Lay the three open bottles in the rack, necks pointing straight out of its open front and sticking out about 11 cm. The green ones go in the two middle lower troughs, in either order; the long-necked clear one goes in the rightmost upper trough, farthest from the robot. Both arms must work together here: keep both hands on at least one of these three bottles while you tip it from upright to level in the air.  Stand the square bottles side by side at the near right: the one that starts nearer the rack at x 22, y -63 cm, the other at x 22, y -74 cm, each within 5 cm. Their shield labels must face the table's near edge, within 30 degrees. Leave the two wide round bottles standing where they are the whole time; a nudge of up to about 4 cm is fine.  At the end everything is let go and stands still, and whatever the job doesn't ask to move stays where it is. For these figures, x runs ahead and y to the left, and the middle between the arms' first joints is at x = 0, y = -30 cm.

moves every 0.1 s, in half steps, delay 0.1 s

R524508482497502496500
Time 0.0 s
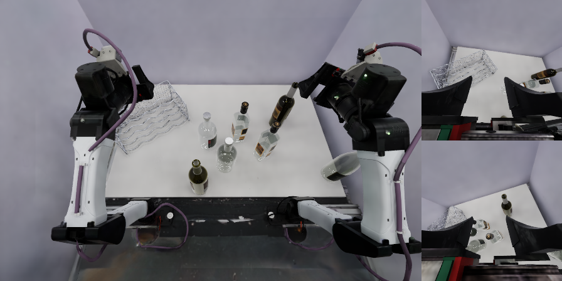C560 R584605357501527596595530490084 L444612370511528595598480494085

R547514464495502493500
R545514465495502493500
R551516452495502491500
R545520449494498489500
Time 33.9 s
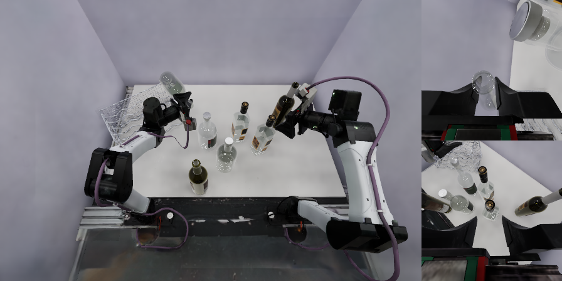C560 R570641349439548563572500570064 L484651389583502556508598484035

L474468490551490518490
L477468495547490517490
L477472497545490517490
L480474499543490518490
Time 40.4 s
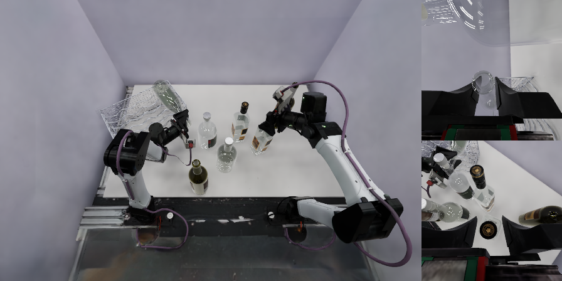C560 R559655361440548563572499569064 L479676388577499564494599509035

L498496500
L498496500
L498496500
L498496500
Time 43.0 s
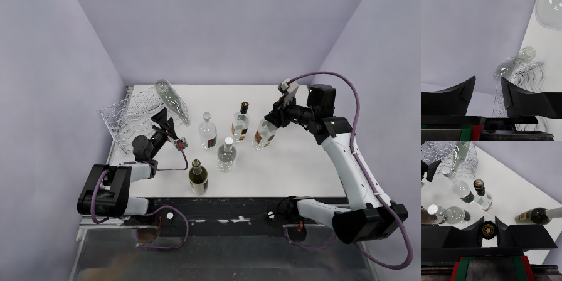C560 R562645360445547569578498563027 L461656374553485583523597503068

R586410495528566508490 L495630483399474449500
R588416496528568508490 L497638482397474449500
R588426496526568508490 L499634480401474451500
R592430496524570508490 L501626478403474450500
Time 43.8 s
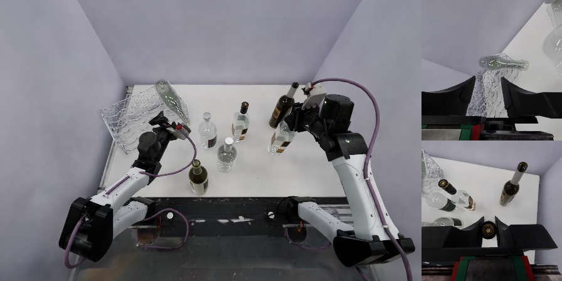C560 R580642354485547587598498518027 L460658371530501595560577480068

R600430491529572506490 L501616451410472457505
R601432488529574506490 L500614445412470457505
R601434484529574506490 L501610439412470457505
R602436480529576506490 L502604435415468459500
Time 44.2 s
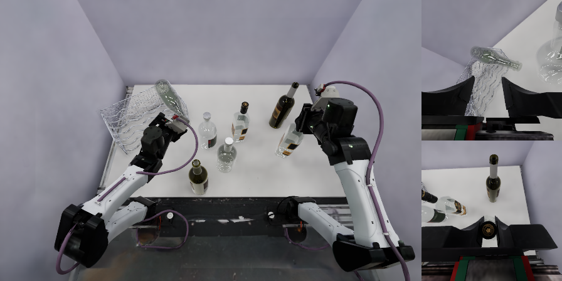C560 R591642351511548587599498488027 L460660368519517597578557474072

R604438478531576503490 L501600429417468458500
R604440476531576501490 L500598425419466460500
R603442474531576501490 L498598419417464460500
R603444470530578499490 L497596417417464462500
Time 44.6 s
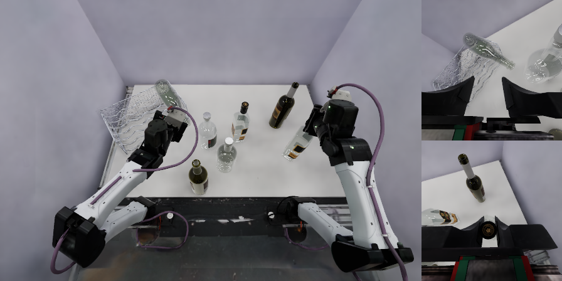C560 R602643348534549580592498462027 L462660365512530594591535477073

R602448468530578499490 L497594413418464464506
R600454468528578498490 L498596409416462465506
R600462468526578496490 L498596407418464468506
R600470466525578494490 L496592408423466472500
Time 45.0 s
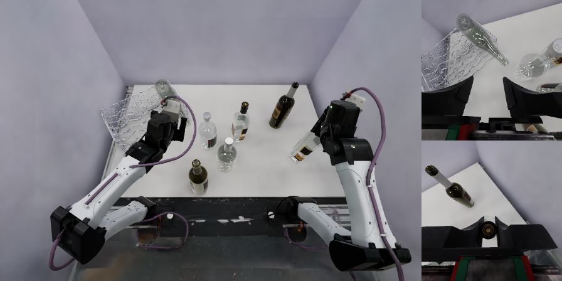C560 R612644344555548568578499438027 L463660361508545589598514485079

R598476465525578494490 L491590414432474482500
R597480461525580492490 L486586421442482491500
R591488462523576490490 L485580429449488498500
R582494465522568488490 L488574435453490499500
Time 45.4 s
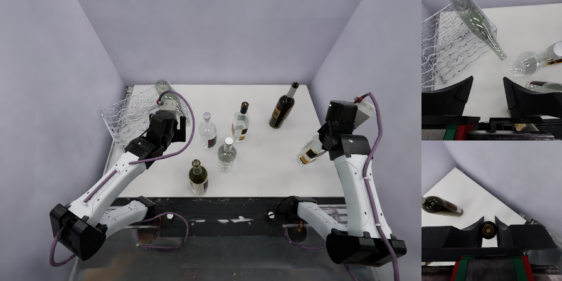C560 R621648341572549550558499418027 L464663358506553585599504491080

R566490471522554486490 L489568439456492501500
R549486476520540487490 L489566441458492501500
R536478484520530487490 L487564443458494502500
R531474491518524487490 L485558446462494504500
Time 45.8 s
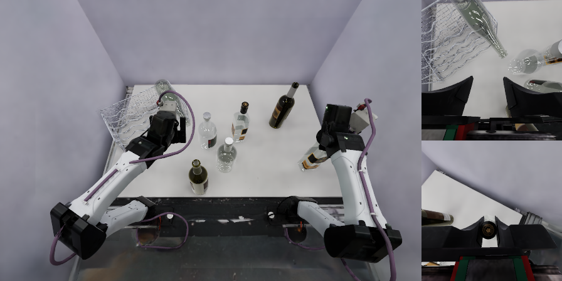C560 R625655338577550539547497412027 L464665356505557582600502493080

R527480490515522490490 L484550450466496505500
R524482488513520490490 L481544454473498508500
R522486486511518490490 L480538461477498510500
R520492485507516493490 L481532467481500511500
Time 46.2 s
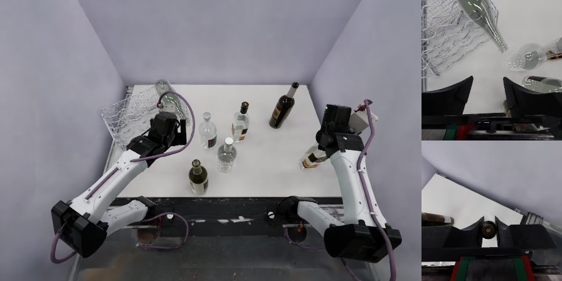C560 R626655338578549538545498411027 L464668353505563578600499494080

R520498483503516493490 L484526472483500511500
R515504481499514496490 L487520480487500508500
R515506481499514496490 L490514485493500507500
R515506481499514496490 L493506493
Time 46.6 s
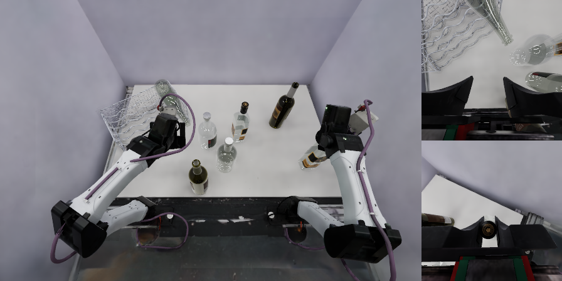C560 R626655338578549538545498411027 L462671350503568573600502494080

R515506481499514496490 L496502499
R515506481499514496490
R515506481499514496490
R515506481497512496490
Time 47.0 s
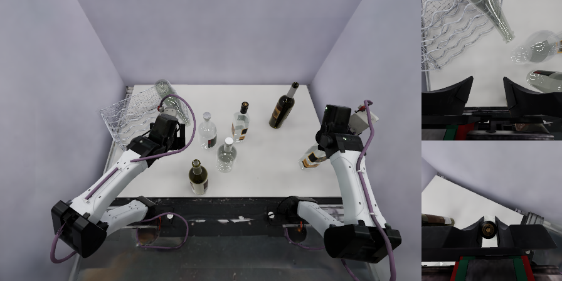C560 R626655338579548538544499410027 L462671350503569573600503494080

R512504484495510497490
R508506487495506497490
R506506487493506497490
R506506489493504497490
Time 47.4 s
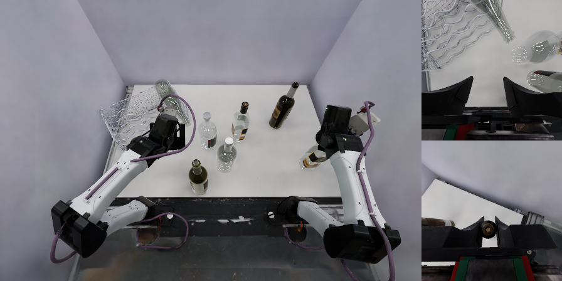C560 R627655337581547536541500409027 L462671350502569573600503494080

R504506489494502499490
R502506490492500499490
R501506492492500499490
R501506492492500499490
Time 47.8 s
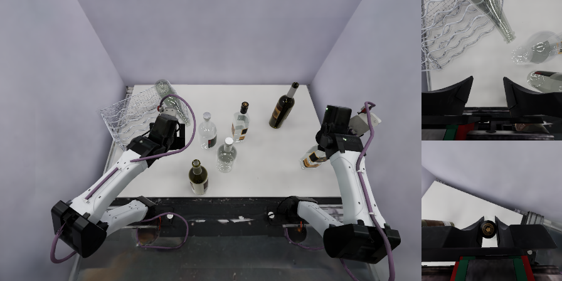C560 R628654337581546535539501408027 L462671350502568573600503495080

R501506492494500499490
R499506492494500499490
R499506494494498499490
R499506494494498501490
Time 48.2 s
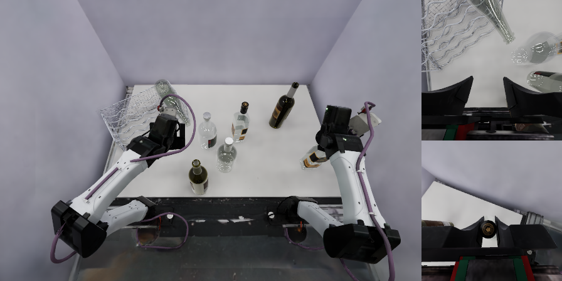C560 R628654337582546534539500408027 L462671350502568573600503494080

R497504496
R497504496
R497504496
R497504496 L500504498
R497504496
R497504496
R497504496
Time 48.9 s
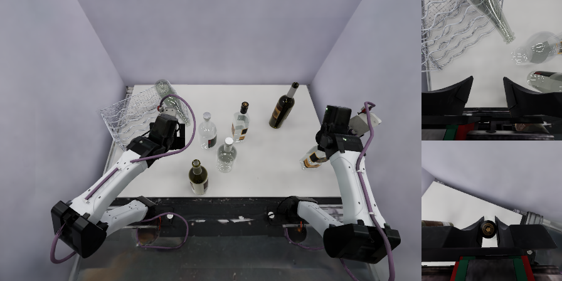C560 R628654337582546534539500408027 L462671350502568573600503494080

R498504498
R498504498
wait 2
R498502498498498500538 L503500491491494493500
R496500499498500500538 L503500481484486486500
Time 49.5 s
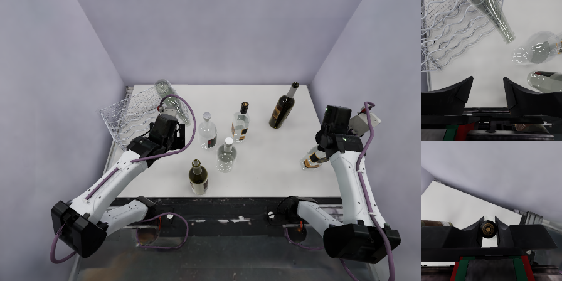C560 R628655336582546534539498408028 L462671350502568573600503494080

R496498499498500500535 L506498471475476480500
R497474521518502499500 L511492464469470472500
R478448518524502498500 L514488461466464467500
R459428512526502498500 L515492455462462465500
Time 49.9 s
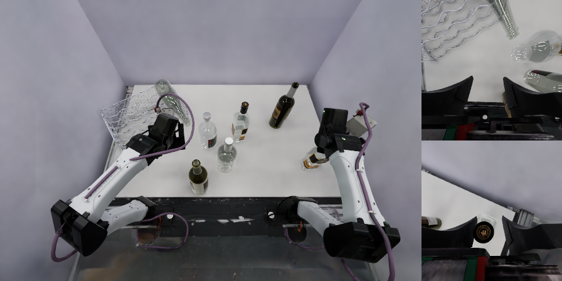C560 R628659332581551528540488409064 L462671347500574567600496503080

R442410505526502498500 L515496451461462468500
R436398504532504499500 L515496451461462468500
R457408509538512498500 L510496462468468475500
R454414517539502502500 L510494460466468475500
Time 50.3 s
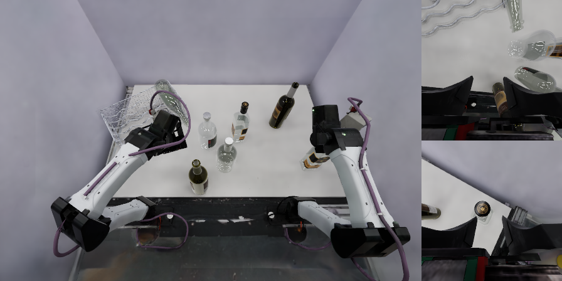C560 R619652329579553530545481413064 L465670341502583556597485520080

R446422531537488504500 L510492458463464473500
R437426548538472508500 L511488456461460472500
R435430561538464510500 L513486451459458470500
R437440566537460515500 L514484449457458470500
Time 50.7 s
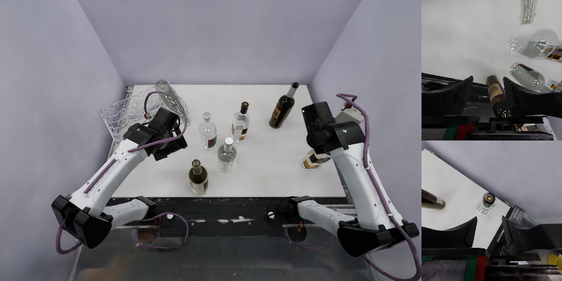C560 R610646328575554538556478420064 L466669335504590544589477539080

R434442571535454519500 L516484447457458468500
R427438580538448522500 L516484445455458469500
R422434587540446526500 L518484445455456469500
R419432592540444526500 L520484446455456469500
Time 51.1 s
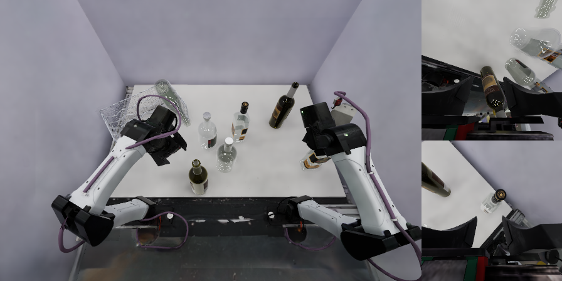C560 R605646330564560549572475436064 L468668329509595530578474558080

R415428594541442528500 L522484448455456469500
R411426595543442528500 L525484450455456469500
R410422595543440528500 L525480450455456469500
R410418595543440528500 L526472447453458471500
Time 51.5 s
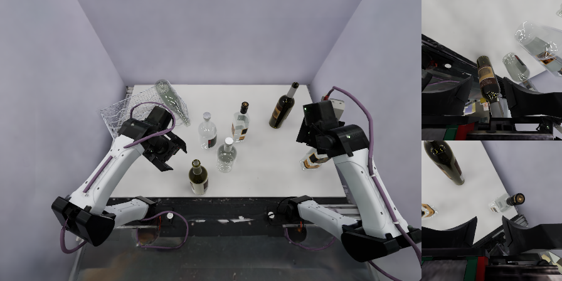C560 R599647334548566558586477455064 L470668324517597518564475573080

R410414595545440527500 L528466445451458471500
R410412595545440529500 L530454443447460474500
R410412597543440528500 L532444442446460476500
R410412597543440528500 L532450446450464479500
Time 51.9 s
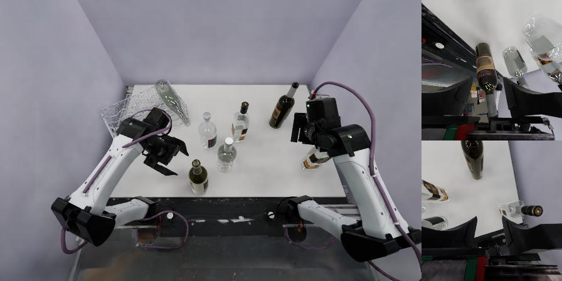C560 R590648339523572566597483484064 L475663318527596503547484587080

R425410589544456525500 L524466458459472486500
R424408587546456525500 L526476458460476490500
R424404587546454525500 L519480467469482493500
R419402592547448527500 L518482473475488494500
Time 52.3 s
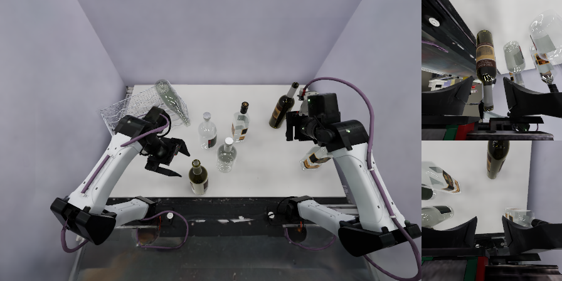C560 R583648342505575566599489506064 L477661314532595495535492593080

R432402585546460525500 L511482480481492495500
R428404586546458525500 L509484482483494497500
R424402585546454525500 L507484483483496497500
R419400590546446525500 L508484485485496496500
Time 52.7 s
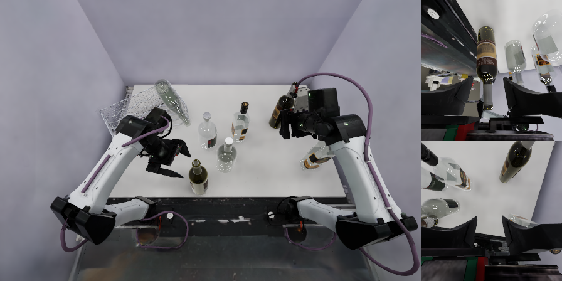C560 R577649346488576563597495525064 L478660314533594493533495594080

R432402583546460523500 L506488485487498496500
R432402581546456523500 L502492488491498497500
R427404580546454525500 L501496492494500499500
R422404585547446527500
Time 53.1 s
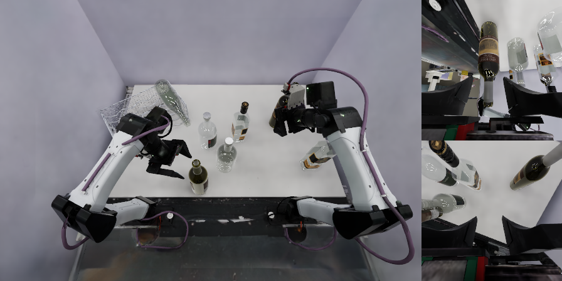C560 R572648350474576559591500541064 L479659312535593489532499595080

R418410586544442525500
R416414584544440525500
R415414580544440525500
R416418572542440526500
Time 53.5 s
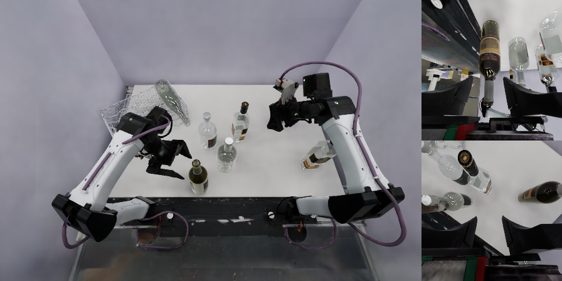C560 R565648356455574550578506562064 L479658312535593488532500595080

R419420567540442526500
R424424560540448524500
R430428555538454524500
R437430548538464522500
